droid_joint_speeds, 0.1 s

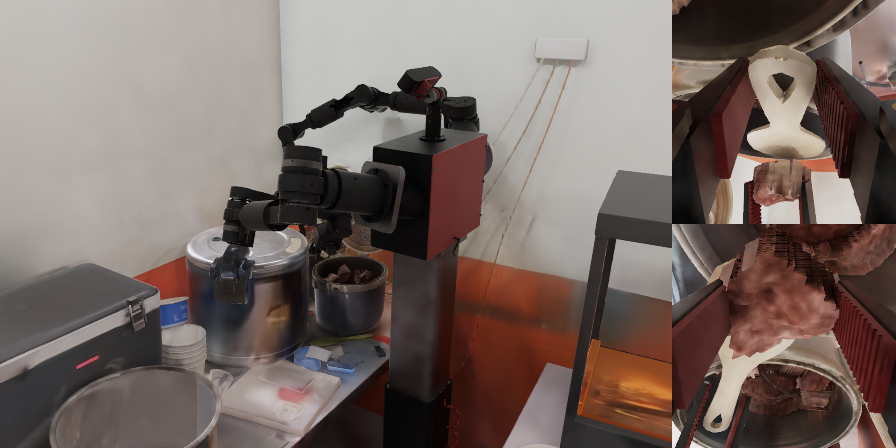R joints 0 68 127 30 -19 78 25, 525 -232 269, -29 1 -96, -22 -97 6, 49. L joints 10 91 6 -88 -25 65 76, 402 -148 228, 52 -45 -73, 55 83 -11, 32. Camera -763 1386 1045, 55 -76 -34, -81 -59 0

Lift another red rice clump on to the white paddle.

[0.01, 0.00, 0.00, 0.02, 0.00, 0.00, 0.00, 0.41, -0.04, 0.02, -0.01, 0.11, -0.06, -0.08, 0.06, 1.00]
